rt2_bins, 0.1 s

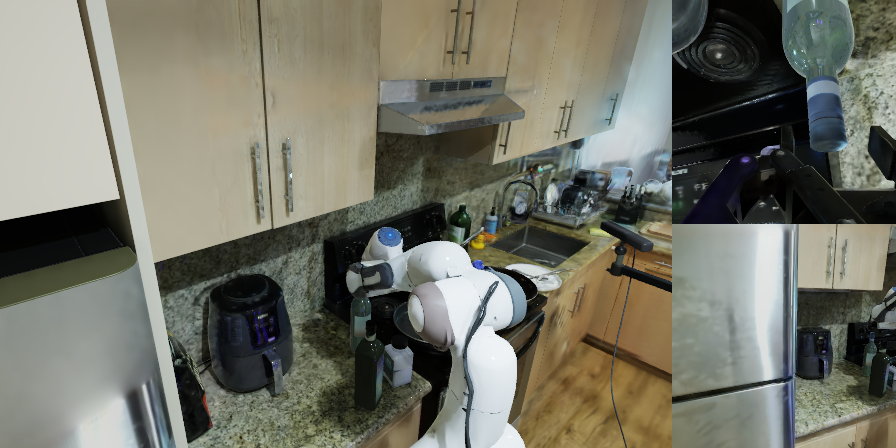R 602 -309 313, 56 -30 -77, 47 88 0, 59. Camera -249 560 1019, 70 -61 -38, -65 -76 0

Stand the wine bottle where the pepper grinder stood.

0 130 127 125 128 128 128 85
